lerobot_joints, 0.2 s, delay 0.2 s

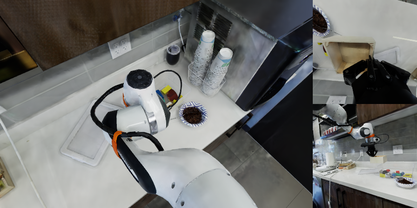R joints 2 20 -12 -98 9 129 -20, 694 -91 198, 18 3 -98, -11 99 1, 5. Camera 360 50 911, 41 -32 -85, -60 -80 0
{"j1.pos": 2.2, "j2.pos": 20.4, "j3.pos": -12.1, "j4.pos": -97.8, "j5.pos": 9.1, "j6.pos": 128.6, "j7.pos": -20.3, "grip.pos": 6}

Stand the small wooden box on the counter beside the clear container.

{"j1.pos": 7.0, "j2.pos": 12.0, "j3.pos": -11.3, "j4.pos": -109.8, "j5.pos": 5.6, "j6.pos": 133.4, "j7.pos": -14.4, "grip.pos": 0}
